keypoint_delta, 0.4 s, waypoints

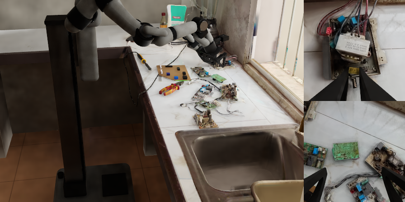R 323 694 1791, 42 87 28, 55 0 -83, 88. L 347 789 2033, 66 74 8, 12 0 -99, 17. Base. Camera 814, 0 45 89, 100 0 0

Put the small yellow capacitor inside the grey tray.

R500500500498500504502500496 L500500499500499511503499485 B500500500
